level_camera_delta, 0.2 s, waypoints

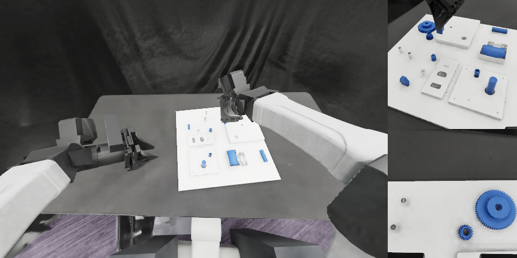R 117 468 344, -4 79 61, 100 0 6, 10. L -153 417 180, 81 43 41, 45 0 -89, 35. Camera 547, -3 84 54, 100 4 0

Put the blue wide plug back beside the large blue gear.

R545482523494495500490 L500500500500500500501
